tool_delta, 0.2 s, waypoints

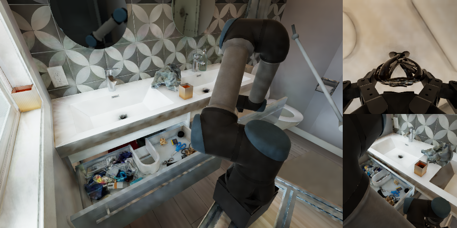R 380 715 946, 0 100 0, -7 0 -100, 72. Camera 522, 0 55 83, 100 0 0

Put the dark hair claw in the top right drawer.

R501500530500500500460
